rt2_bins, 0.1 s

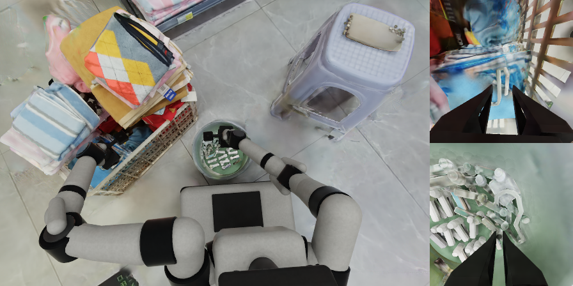R 415 27 42, 1 21 -98, 100 -3 0, 11. L 327 480 248, -4 -3 -100, -74 -67 5, 35. Camera 137 86 1249, 22 -2 -98, -8 -100 0

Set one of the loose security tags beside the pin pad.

0 128 128 128 128 128 128 251 127 129 128 129 129 128 160
